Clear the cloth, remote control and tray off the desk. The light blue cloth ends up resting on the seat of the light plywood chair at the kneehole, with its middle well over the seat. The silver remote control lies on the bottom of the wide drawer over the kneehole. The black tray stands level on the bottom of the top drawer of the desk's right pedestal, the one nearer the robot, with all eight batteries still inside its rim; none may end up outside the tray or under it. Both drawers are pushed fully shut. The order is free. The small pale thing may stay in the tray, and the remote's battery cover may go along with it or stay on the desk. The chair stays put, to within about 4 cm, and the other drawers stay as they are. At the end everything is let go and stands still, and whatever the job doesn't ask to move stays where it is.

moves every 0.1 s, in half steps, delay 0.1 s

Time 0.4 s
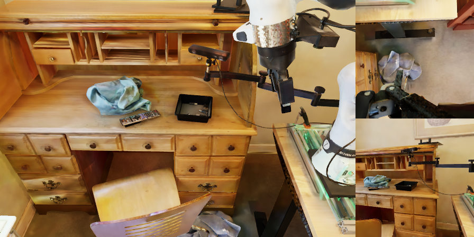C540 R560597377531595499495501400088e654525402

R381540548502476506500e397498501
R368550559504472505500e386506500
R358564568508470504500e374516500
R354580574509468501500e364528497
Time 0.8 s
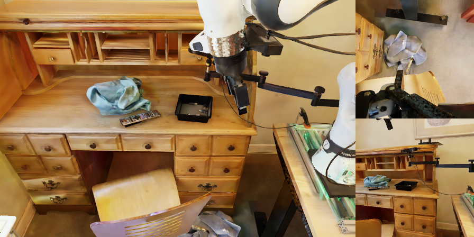C540 R535607388527596507514503401088e632526402

R353594583511464501500e362542498
R354604593513462500500e365556499
R360616598514460497500e369568500
R370626598517456494500e372582496
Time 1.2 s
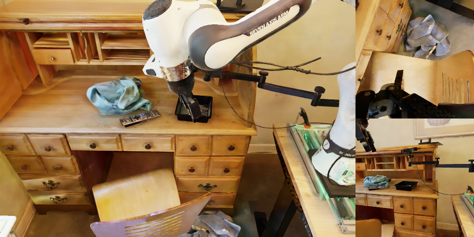C540 R504629406523595521541511409088e604535402

R379634599518454492500e382594495
R391634598520452491500e393604496
R403636596521452489500e406610498
R418636589520450485500e419616498
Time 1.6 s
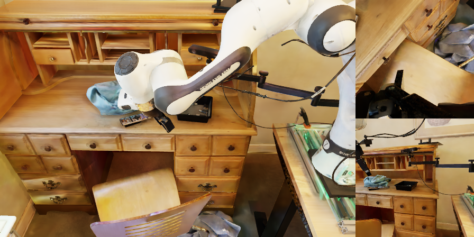C540 R481658427518589542570518431088e580555402

R429632583520450483500e432618498
R440626573520452483500e445616499
R453616560519456481500e458610499
R462606551517460482500e468604500
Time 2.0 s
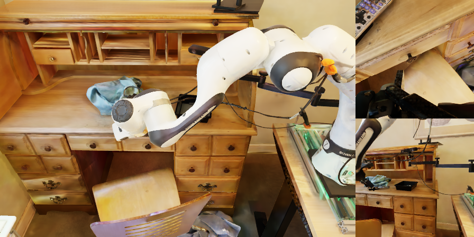C540 R468687443511580559592514464088e567579401

R470592542515462482500e479592501
R479578532511466484500e487576500
R485562524510474486500e492560501
R487542517508482491500e496546501
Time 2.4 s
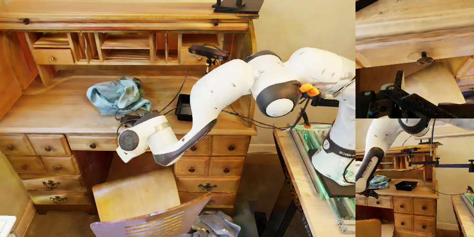C540 R463707451504573568600503491088e563596402

R492522509505490496500e498526501
R495504504e500506500
R497496503
hold
